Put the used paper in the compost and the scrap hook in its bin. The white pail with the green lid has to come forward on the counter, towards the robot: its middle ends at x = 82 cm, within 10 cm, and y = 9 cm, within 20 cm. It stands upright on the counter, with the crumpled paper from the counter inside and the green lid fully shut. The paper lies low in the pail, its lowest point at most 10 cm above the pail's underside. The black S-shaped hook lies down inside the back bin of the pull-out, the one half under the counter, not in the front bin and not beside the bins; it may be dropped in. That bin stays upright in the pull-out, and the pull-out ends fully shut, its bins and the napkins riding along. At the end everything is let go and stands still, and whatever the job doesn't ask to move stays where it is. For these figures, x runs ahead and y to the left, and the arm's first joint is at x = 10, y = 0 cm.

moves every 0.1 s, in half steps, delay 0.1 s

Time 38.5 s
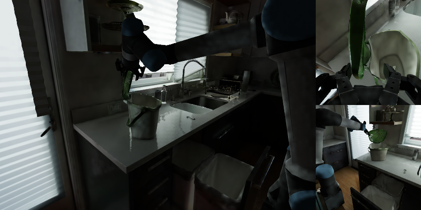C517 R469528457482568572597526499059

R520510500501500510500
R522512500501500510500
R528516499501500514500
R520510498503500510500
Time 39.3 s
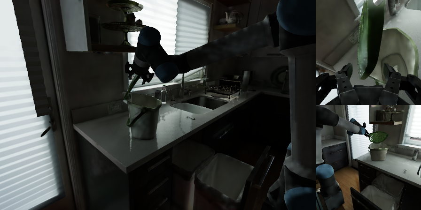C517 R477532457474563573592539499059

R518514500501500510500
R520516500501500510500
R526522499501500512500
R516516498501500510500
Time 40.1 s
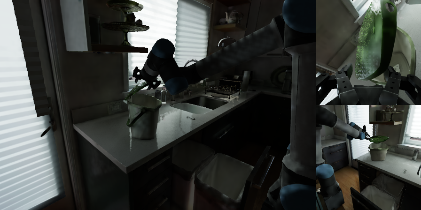C517 R484538457467558575586551500059

R514518501501500508500
R516522500501500510500
R520528500501502514500
R514522499501502510500
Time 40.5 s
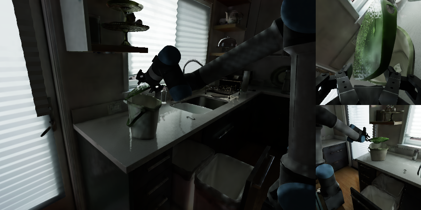C517 R488542457462554575582557500059

R510522499501502510500
R510528499501500510500
R514536501501500512500
R510528501501500508500
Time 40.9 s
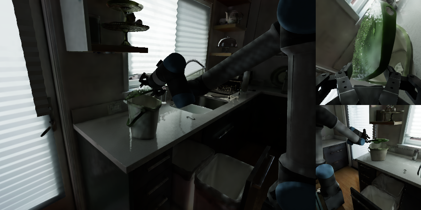C517 R490545457459550576578563500059

R510530501499502508500
R510532499499502510500
R512540499499502512500
R506528499501500508500
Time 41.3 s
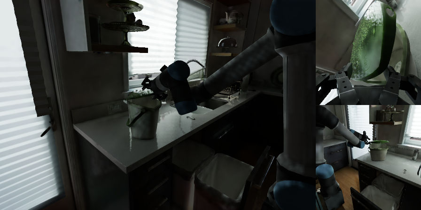C517 R492549457457547577573568500059

R506528499501500508500
R506530499501502508500
R508538495499502510500
R505536491499502508500
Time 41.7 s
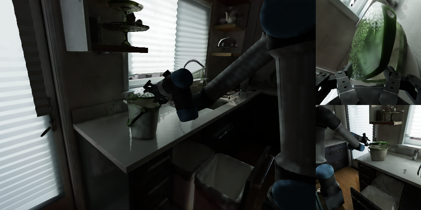C517 R493553457455544578569572500059

R504534483499500506500
R504532480
R501528474
R501526472
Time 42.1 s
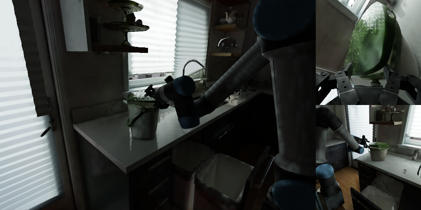C517 R494557454454542578567574500059

R499522468
R499518468
R509498467498498498500
R521480466495494494500
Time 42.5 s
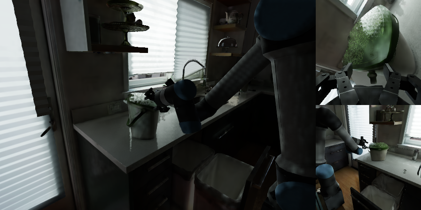C517 R495560449454543578567574500059

R539450466491490489500
R551434471488488485500
R560422474488488483500
R560422474488488483500
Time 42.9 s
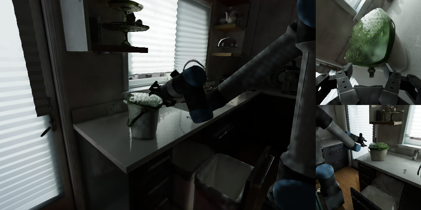C517 R502550444453550572572569500059

R560422474488488483500
R560420476488486483500
R537450484493492491500
R514478495498496496500
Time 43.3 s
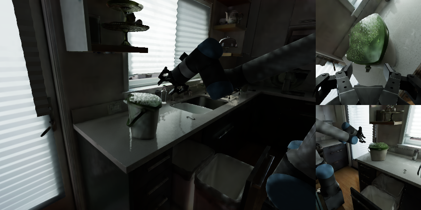C517 R513536439453560565579561501059

hold
hold
hold
hold
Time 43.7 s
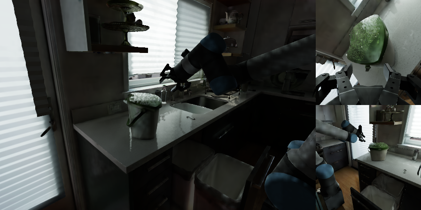C517 R513535439453561564580560501059

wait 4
R499502508500500498500
R495508535497498490500
R493518573496496480500
R492530617493494471500
R497544651492494463500
R506560682488490457500
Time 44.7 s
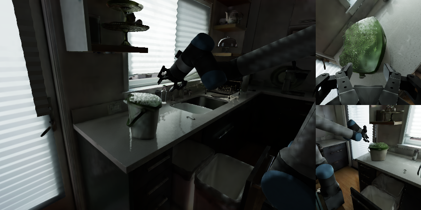C517 R512539458462570560588547502059

R522580703483486453500
R542598719477484452500
R563618723473480454500
R582634721470478457500
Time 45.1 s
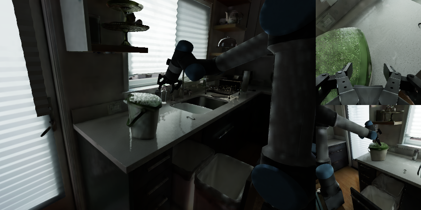C517 R516553491477584550597523506059

R604650711468476461500
R620658693464474465500
R634664670463474472500
R637662641462474480500
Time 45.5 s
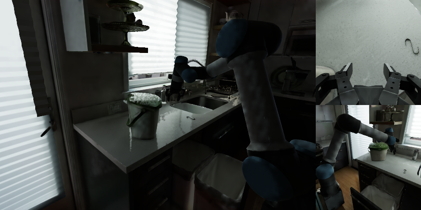C517 R535580529493596528598502520059

R634654613466478485500
R623638586469480491500
R607616564473484493500
R583590542480486496500
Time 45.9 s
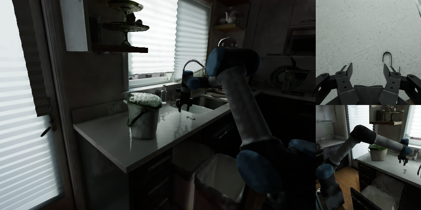C517 R558606549499600507594498533059

R553558523488492497500
R525528508494496501500
R508508499
R504504498
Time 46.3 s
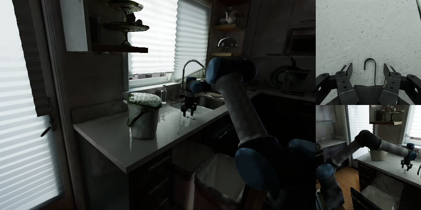C517 R567615554500600500592500538059

R504504498
R504502500
R504502500
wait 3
R502504500500500500480
R502506502500502500480
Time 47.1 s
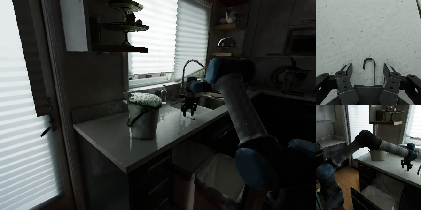C517 R567616554500600500592500538058

R502506502500502500480
R500504504500502500495
R500504504
R500504504
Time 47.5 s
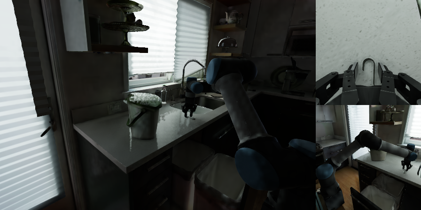C517 R567616554500600500593500538038

R500504502
R500504502
hold
R500504502
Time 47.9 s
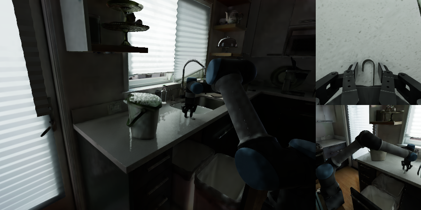C517 R567617554500600500593500537038

R500504502
R500504502
R500504502
R500504502
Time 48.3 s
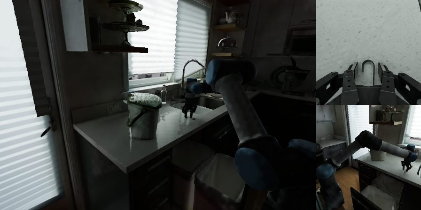C517 R567618554500600500593500537038

R500504502
R500500500
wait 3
R500496500
R500492500
R500492500500500500462
R500492500500500500462
R500492502500500500463
R498488498500500500476
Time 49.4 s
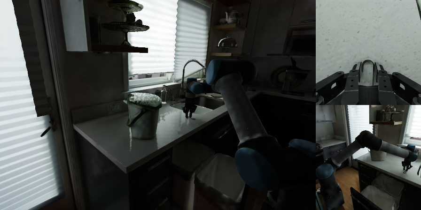C517 R568617554500600499593500537024

R496490500500500500476
R498490498500500500476
R496492500
R496494500
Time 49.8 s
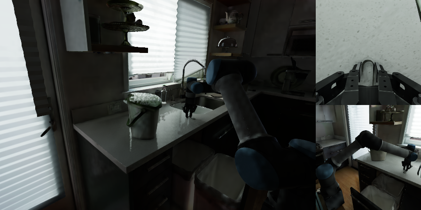C517 R568617554500600499593500537024

R496492502
R496492500
R499464488502494502490
R502434478502490502490
R507412445502476500490
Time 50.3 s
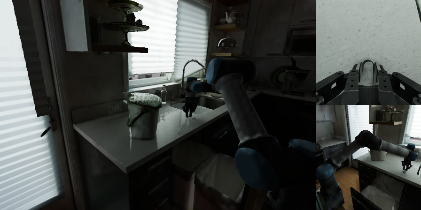C517 R568612552499600499592501540024

R512412420500468500490
R514412402500460500490
R515410404502460500490
R510442441502474500490
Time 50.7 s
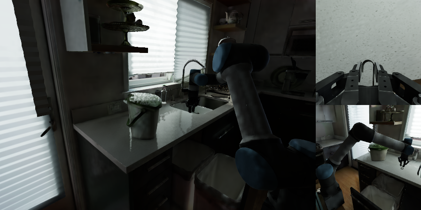C517 R570599539500600499582501557024

R506472475502490500490
R502496502
hold
hold
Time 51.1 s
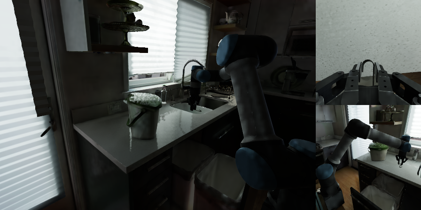C517 R570594533500600499578500563024

hold
R502502498500496500490
R505514485500486500490
R507530467500474500490
R511542449500462500490
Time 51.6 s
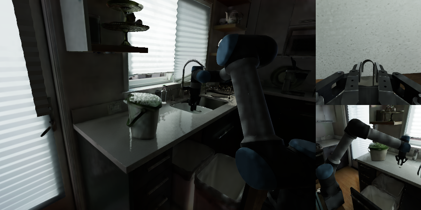C517 R571596531500600499573501569024

R514552434502452500490
R516558422502446500490
R517560412502444500490
R517556408500444500490
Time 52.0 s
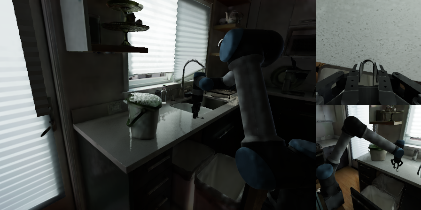C517 R573605519500600500551500586024

R515550410500448500490
R512542420500454500490
R510532437500464500490
R506520459500478500490
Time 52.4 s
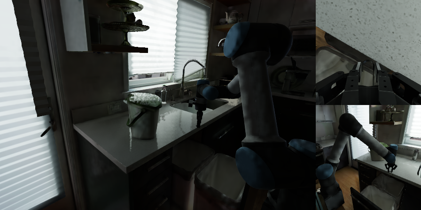C517 R576615502500600500518500598024

R504508481500490500490
R502502496
hold
hold
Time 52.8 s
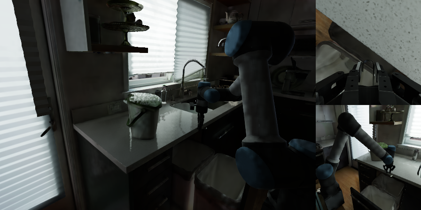C517 R576616499500600500514500599024

hold
R500500500500500500514
R500500500500500500514
R500500500500500500514
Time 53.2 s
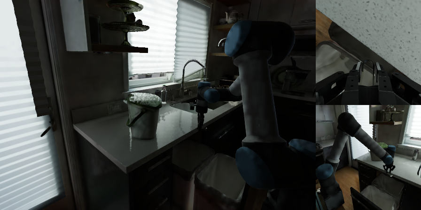C517 R576616499500600500514500599027

R500500500500500500508
hold
hold
hold
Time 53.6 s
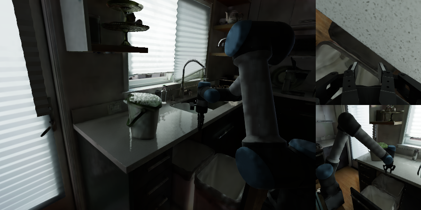C517 R576616499500600500514500599038

hold
hold
hold
hold
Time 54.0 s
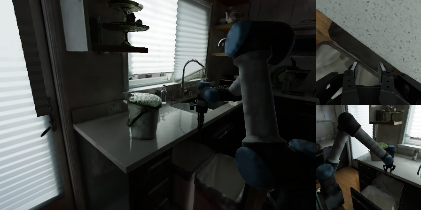C517 R576616499500600500514500599038

hold
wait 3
R512500499
R544502496500504500500
R587504487500510502500
